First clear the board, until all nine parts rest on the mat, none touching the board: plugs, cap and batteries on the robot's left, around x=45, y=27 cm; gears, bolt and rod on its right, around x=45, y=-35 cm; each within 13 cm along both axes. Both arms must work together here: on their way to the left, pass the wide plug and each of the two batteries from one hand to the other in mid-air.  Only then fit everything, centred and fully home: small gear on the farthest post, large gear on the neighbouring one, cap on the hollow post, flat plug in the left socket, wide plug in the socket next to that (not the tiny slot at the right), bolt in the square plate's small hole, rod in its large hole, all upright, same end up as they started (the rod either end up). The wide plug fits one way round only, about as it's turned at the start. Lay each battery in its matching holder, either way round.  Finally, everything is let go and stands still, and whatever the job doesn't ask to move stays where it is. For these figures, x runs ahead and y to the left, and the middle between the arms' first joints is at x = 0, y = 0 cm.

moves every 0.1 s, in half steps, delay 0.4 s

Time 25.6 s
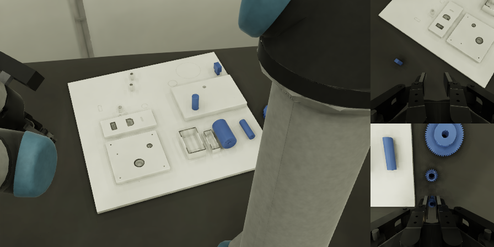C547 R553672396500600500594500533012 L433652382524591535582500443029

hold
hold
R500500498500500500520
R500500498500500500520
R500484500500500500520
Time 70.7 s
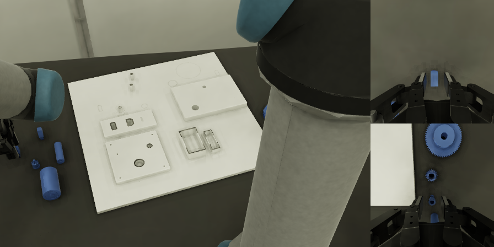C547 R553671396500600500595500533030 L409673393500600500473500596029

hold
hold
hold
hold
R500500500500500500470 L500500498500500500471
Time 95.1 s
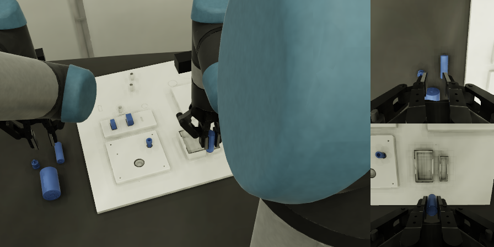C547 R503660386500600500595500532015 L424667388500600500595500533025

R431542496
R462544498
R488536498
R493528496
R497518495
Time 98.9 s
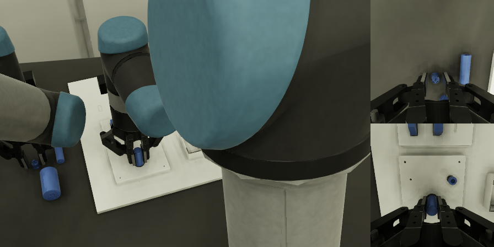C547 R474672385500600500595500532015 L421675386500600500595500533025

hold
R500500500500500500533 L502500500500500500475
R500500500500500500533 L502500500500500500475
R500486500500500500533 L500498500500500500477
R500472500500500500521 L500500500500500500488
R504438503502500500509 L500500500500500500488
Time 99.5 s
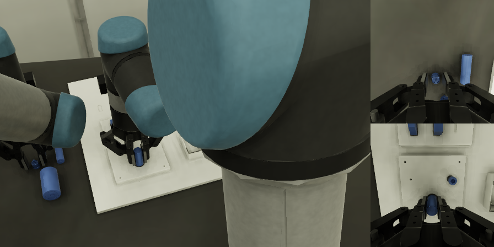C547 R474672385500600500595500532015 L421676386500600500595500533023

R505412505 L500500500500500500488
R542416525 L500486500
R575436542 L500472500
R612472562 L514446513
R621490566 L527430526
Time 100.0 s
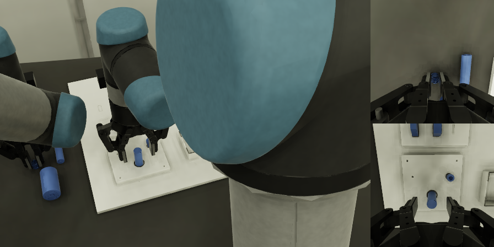C547 R474663385500600500595500533048 L421676386500600500595500533012

R631508570 L561436560
R631508568 L583456580
R631510568 L602478599
R631512568 L602486599
R631514568 L604492599
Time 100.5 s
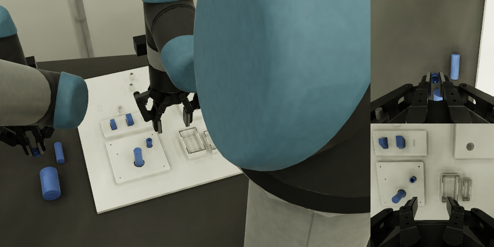C547 R497657397500600500595500533048 L426665390500600499594501533012

R631514568 L605494597
R629516569 L594508587
R629520569 L582518576
R605532556 L552532547
R583544544 L529536526
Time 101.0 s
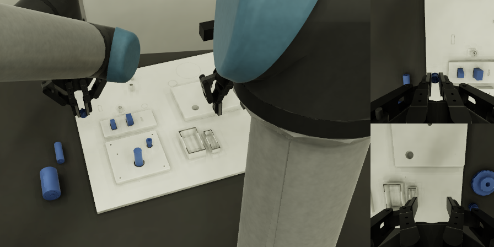C547 R524659410500600500595500533048 L447661411500600500595500533012

R544540525 L509532506
R525530515 L504522503
R507514507 L500512500
R505506505 L500510498
R504500503 L500508498
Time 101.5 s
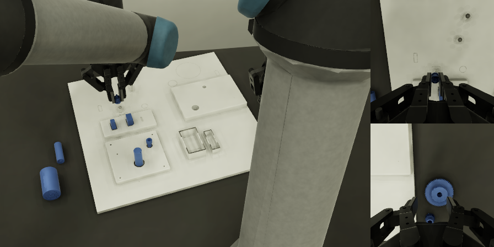C547 R548668422500600500595500533048 L460667424500600500595500533012

R504498503 L500506498
R504498503 L498504498
R504498503
hold
hold
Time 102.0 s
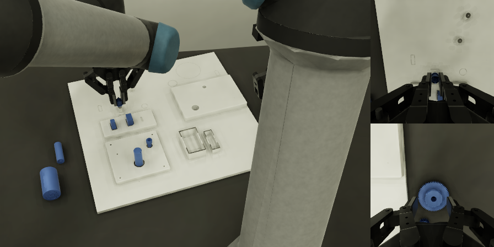C547 R548670423500600500595500533048 L461669424500600500595500533012

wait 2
R500502500
R500504500
R500506500
R500508500 L500500500
R500506498
R500506498 L500502498
R500506498498500500500
R498508498
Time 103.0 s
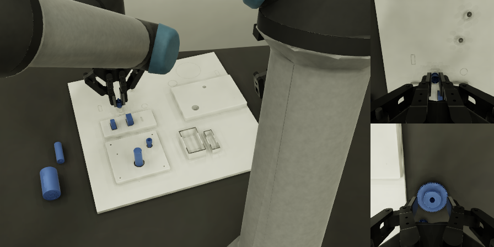C547 R549670424500600501595500532048 L460669424500600500595500533012

R498508498
R498506498
R498508498 L502502500
R499508496
R499510496 L502502498
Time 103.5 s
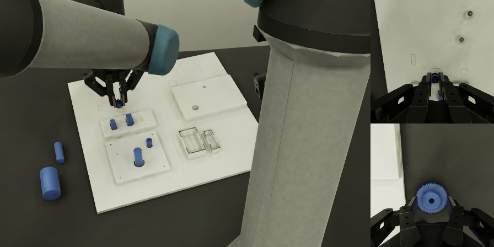C547 R549671424500600501595500532048 L460669424500600500595500533012

R499508496
R498508498 L500502498
R499508496 L502502500
R499510496 L502502500
R499510496 L500504498
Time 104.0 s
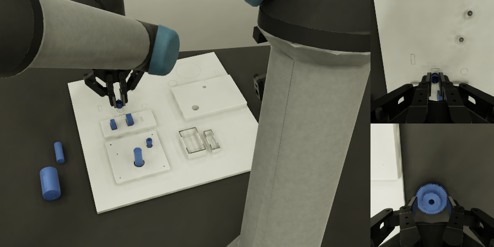C547 R549672424500600501595500532048 L461670424500600500595500533012

R498510498
R499508496
R499506496 L500504498
R499506496 L500506498
R498506498 L500506500
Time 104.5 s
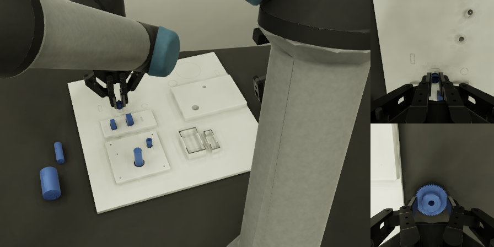C547 R549673424500600501595500532048 L461670424500600500595500533012

R498506498 L500506500
R498504498 L500506498
L500504498
hold
hold
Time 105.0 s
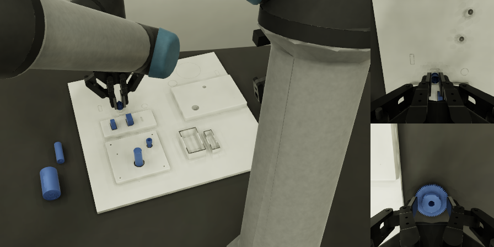C547 R549674424500600500595500532048 L461671424500600500595500533012

hold
R500500500500498500460 L500502498500500500517
R500498500500498500460 L500502498500500500517
R500496500500500500460 L500486498500500500517
R500496500500500500469 L500470500500500500508
R500494500500500500469 L484450487
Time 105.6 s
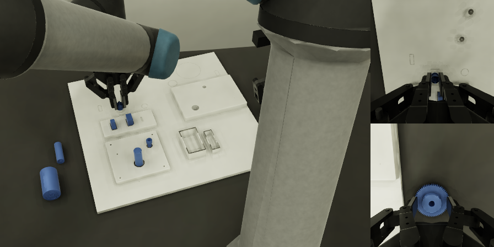C547 R549674424500600500595500533045 L461671424500600500594500533012

R500492500500500500469 L471442474
R500482500 L435458438
R500472502 L413482415
R491442506 L394504399
R480420508 L396512401
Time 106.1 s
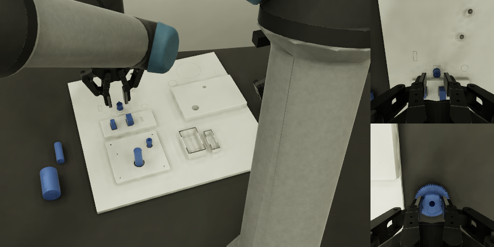C547 R549674423500600500595500533031 L458665421500600499595501533029

R435422519 L409522414
R397442526 L425528429
R364468533 L455528462
R363482533 L475524483
R361492533 L492510498
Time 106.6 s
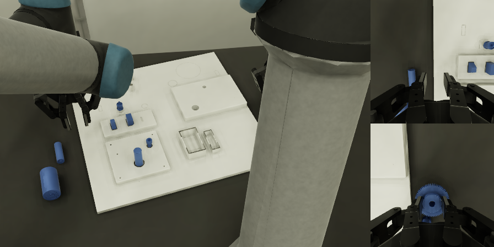C547 R545663424500600499595500532031 L437666399500600499595501533029

R361494533 L496502499
R361494533 L498496502
R361496533 L498496502
R361494533 L498496502
R359496532 L498496502
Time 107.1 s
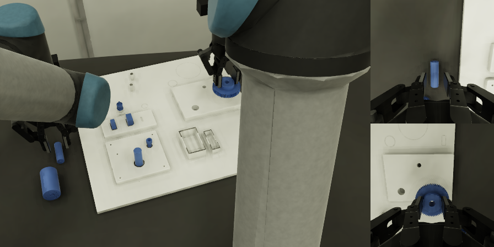C547 R513659431500600500595500532031 L432671394500600500595500533029

R361502533 L498498502
R363508531
R393528525
R421544518
R462544508
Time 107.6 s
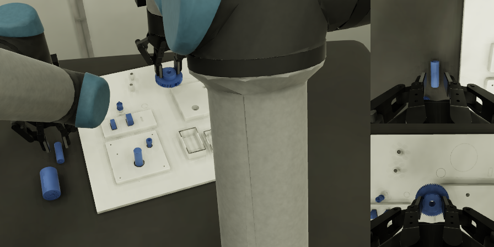C547 R481659438500600500595500532031 L432671394500600500594500533029

R482530507
R497512504
R500506502
hold
hold
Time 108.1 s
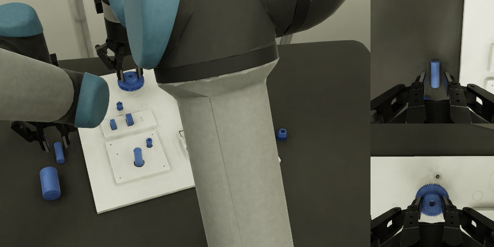C547 R465666442500600500595500532031 L431671394500600500594500533029

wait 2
L500504500
L500508500
R500498502 L500512500
L500514500
R500500502 L500514500
R500504502 L500514498
R500506502 L500514498
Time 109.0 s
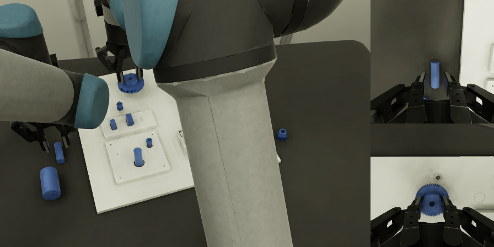C547 R465667442500600500595500532031 L432671394500600500594500533029

R500508500 L500514498
R500512500 L500514498
R500518500 L500512498
R500520500 L500510498
R500520498 L500508498
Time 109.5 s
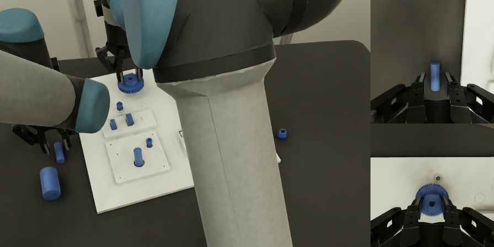C547 R464668442500600500595500533031 L432674394500600501594500533029

R500516498 L500508498
R500514498 L500508498
R500510498 L502508498
R501506496 L502504500
R501504496
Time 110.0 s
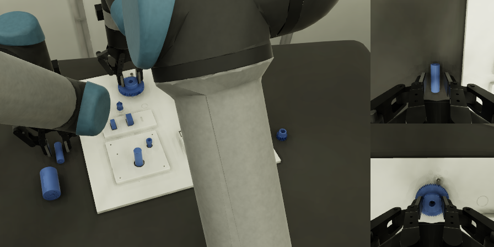C547 R464671442500600500595500533031 L432675394500600501594500533029

R500504498
hold
hold
hold
hold
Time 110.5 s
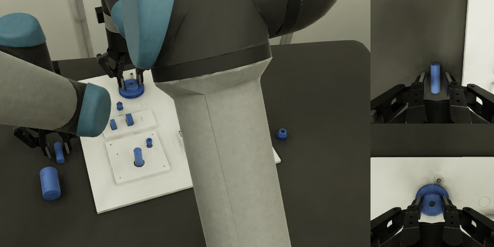C547 R464672442500600500595500533031 L432676394500600500594500533029

R500500498500498500514 L500500500500500500471
R500500498500498500510 L500500500500500500471
R500484500500500500510 L500500500500500500473
R500470500 L500500500500500500486
R522446490 L500500500500500500486
R547432481 L500500500500500500486
R589442465
R616464454
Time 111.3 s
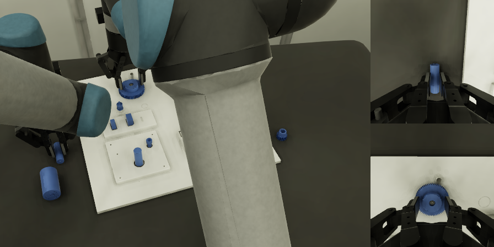C547 R465671442500600500595500533041 L432676394500600500594500533014

R633486448
R633490448
R633494448
R633494448
R635496448
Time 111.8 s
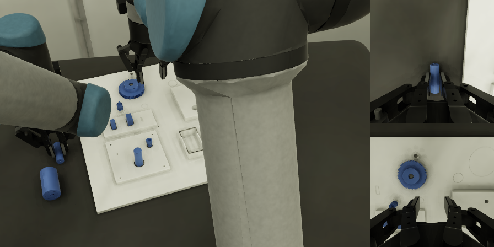C547 R484662433500600500594500533041 L432676394500600500594500533014

R635496448
R633496448
R633496448
R631500447
R631504447
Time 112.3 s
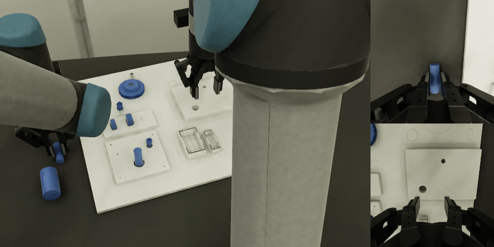C547 R514662421500600500594500533041 L432676394500600500594500533014

R607520457
R584532468
R544534485
R522528492
R504516499
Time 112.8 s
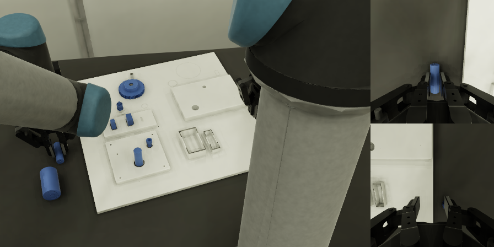C547 R544664409500600500595500533041 L432676394500600500594500533014

R504508499
hold
hold
hold
hold
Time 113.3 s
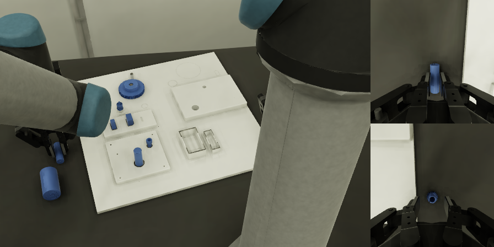C547 R549669407500600500594500533041 L432676394500600500594500533014

hold
R500510500500500500490
R500518500500500500490
R500522500500500500492
R500520498
R500514498
R500510498
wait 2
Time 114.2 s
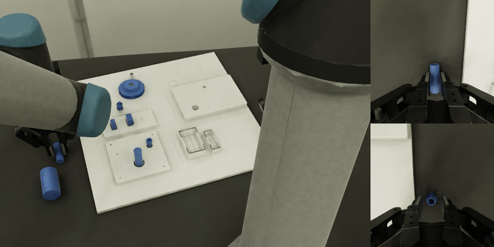C547 R550672407500600500594500533031 L432676394500600500594500533014

hold
hold
R500500500498500500469
R500500500498500500469
R500500502500500500472
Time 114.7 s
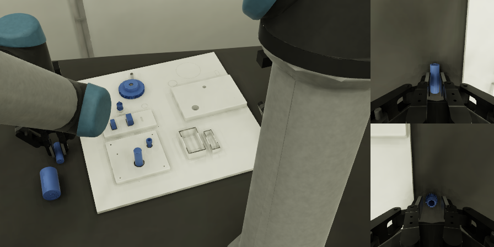C547 R550674407500600500594500533031 L432676394500600500594500533014

R498500502500500500486
R498500500500500500486
R498500500500500500486
R498484500
R498468500
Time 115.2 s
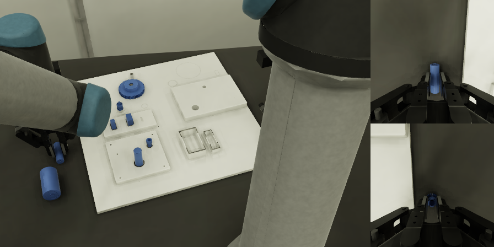C547 R550674407500600500595500533014 L432676394500600500594500533014

R472444515
R445430531
R403442554
R381462563
R367482571
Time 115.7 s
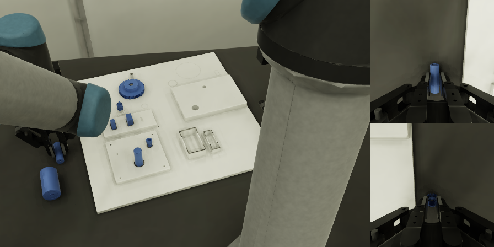C547 R549670407500600499595500533014 L432676394500600500594500533014

R367484571
R367488571
R365490570
R365492570
R365492570
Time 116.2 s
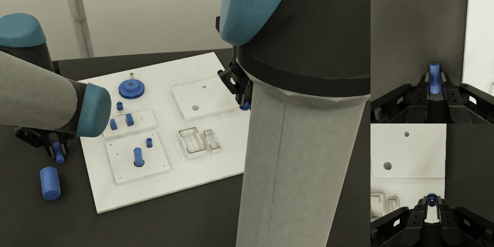C547 R523661421500600500595500533014 L432676394500600500594500533014

R365490570
R363490570
R364496568
R365502568
R391524555
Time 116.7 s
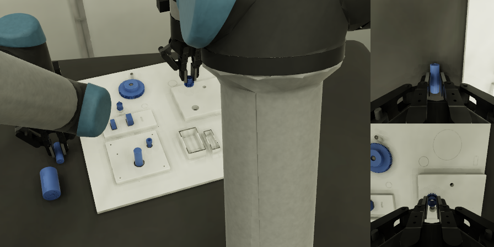C547 R493659437500600500595500533014 L432676394500600500594500533014

R416542542
R457544520
R478532508
R494514501
R496506499
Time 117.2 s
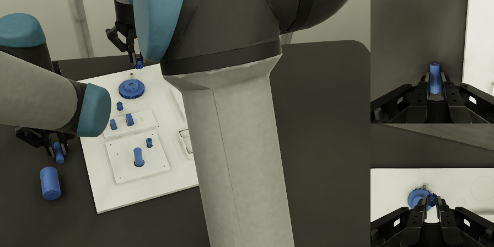C547 R468661450500600500595500533014 L432676394500600500594500533014

hold
hold
hold
hold
hold
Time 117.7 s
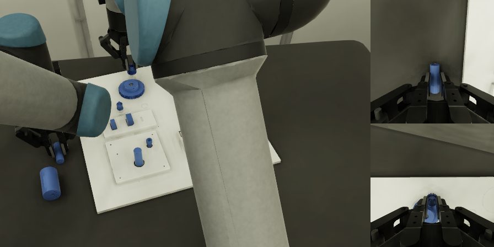C547 R464667452500600500595500533014 L432676394500600500594500533014

hold
R498500500500492500490
R498500500500484500490
R498502500500484500490
R498504500500492500490
R500506500
R500508500
R500512500
R500514498
R500514498
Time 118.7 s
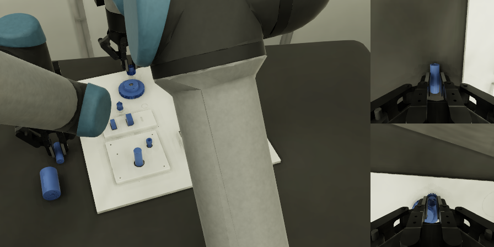C547 R464667452500600500592500540014 L432676394500600500594500533014

R500514498
R500514498
R500514498
R500514498
R500516498
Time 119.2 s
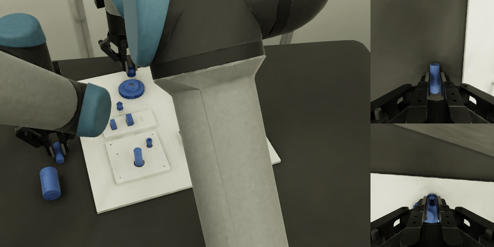C547 R464669452500600500592500540014 L432676394500600500594500533014

R500514498
R500512498
R500508498
R500506498
R500506498
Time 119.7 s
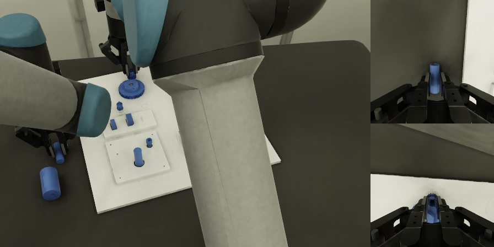C547 R464671452500600500592500540014 L432676394500600500594500533014

R500506498
hold
hold
hold
R500500500500500500540
R500500500500500500540
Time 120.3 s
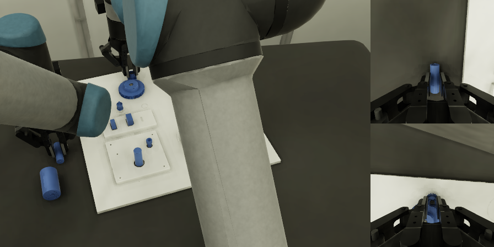C547 R464672452500600500592500540014 L432676394500600500594500533014

R500484500500500500540
R500468500500500500531
R530440486500500500519 L500484500
R559420471502500500507 L502470500
R600426451 L530444504
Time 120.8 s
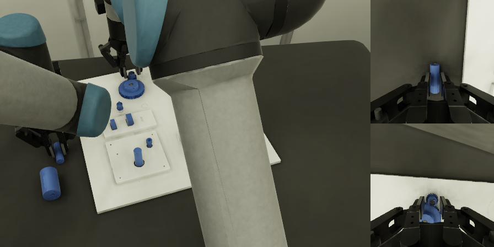C547 R464672452500600500592500540039 L432676394500600500594500533014

R620446443502504500500 L560428508
R636464436 L604438511
R635464438 L630460513
R638468436502502500500 L648480514
R638468436502504500500 L648486516
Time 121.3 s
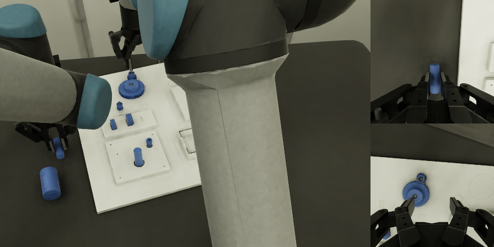C547 R479660443500600499592500540058 L436668394500600500595500533014

R638470436 L646490514
R636468436502504500500 L648492514
R636470436 L648492514
R636470434502504500500 L648492514
R636472434 L646498514
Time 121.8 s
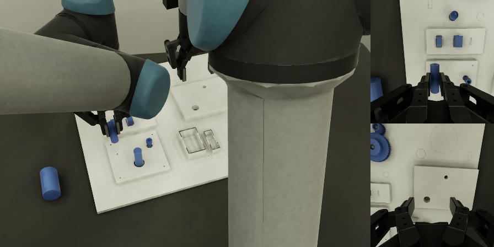C547 R509655428500600499593500538058 L468662397500600500595500533014

R636470434502506500500 L644506513
R636474434 L612532511
R636476432 L580552506
R616498442500502500500 L536552503
R598516453 L516538503
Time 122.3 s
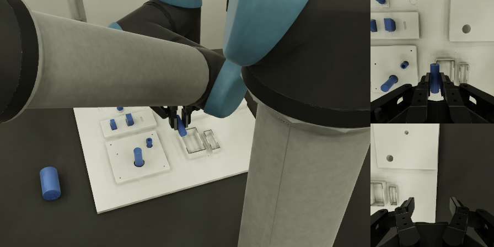C547 R540650413500600500593500536058 L502661400500600500595500533014

R554528474 L500516502
R530524486 L498508500
R507512497
R504504499
hold
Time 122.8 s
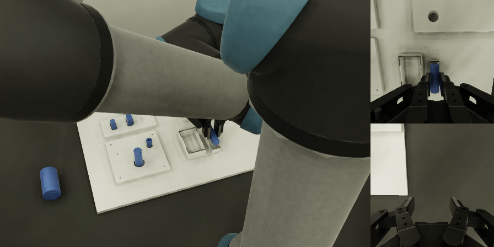C547 R564651400500600499594501534058 L512670401500600500595500533014

R502498500
R502496500
R502496500
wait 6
L502500502
hold
L502502500
L500506500
L500510500
L500512500
L500510498
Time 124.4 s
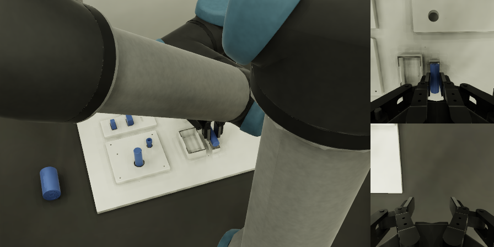C547 R565652400500600500594500534058 L512670401500600500594500533014

L500508498
L500506498
L500506500
hold
hold
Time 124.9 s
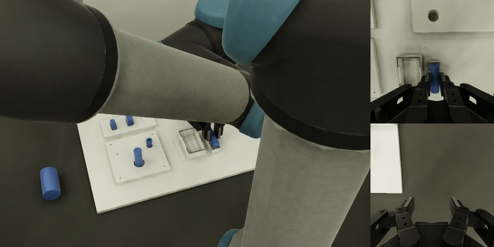C547 R565652400500600500594500534058 L512671401500600500594500533014

hold
hold
L500498500500500500514
L500498500500500500506
L500492500500500500506
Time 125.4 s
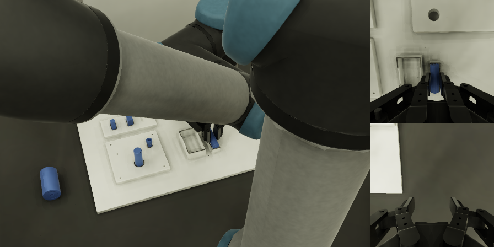C547 R565652400500600500594500534058 L512672401500600500594500533014

L500486502
L500482502
L501482504
L502484502
L499488504
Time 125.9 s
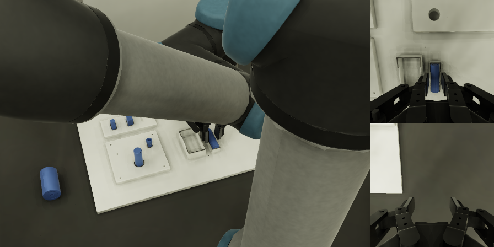C547 R565652400500600500594500534058 L512671401499600500594501533020

L500490502
L500492502
L500492502
L500492502
L502494502
